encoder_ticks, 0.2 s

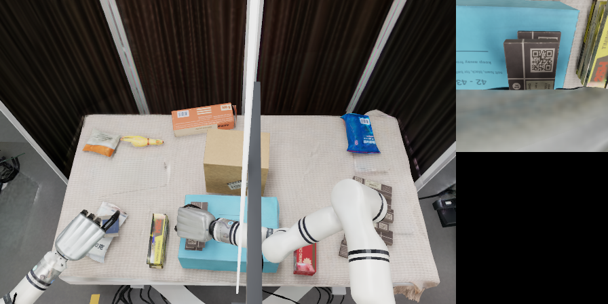R joints 90 -87 11 -104 -34 35 -88, 325 125 146, 18 0 -98, 1 100 0, 46, tips -19 87 125, -34 125 144, -31 76 88, -43 78 70, -59 76 60. L joints 9 -88 -57 -47 -15 -95 170, 300 362 207, 56 -34 -76, 43 -66 61, 86, tips 2 73 139, 15 144 149, 19 75 87, 34 77 76, 49 78 63. Camera -33 17 1200, 49 2 -87, 3 -100 -1
3066,1063,2171,870,1656,2448,1050,46,-19,87,125,-34,125,144,-31,76,88,-43,78,70,-59,76,60,2150,1052,1404,1514,1882,969,3984,86,2,73,139,15,144,149,19,75,87,34,77,76,49,78,63

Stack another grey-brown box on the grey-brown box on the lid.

3063,1040,2172,889,1646,2447,1051,28,-19,87,125,-34,125,144,-31,76,88,-43,78,70,-59,76,60,2150,1052,1404,1514,1882,969,3984,90,2,73,139,15,144,149,19,75,87,34,77,76,49,78,63
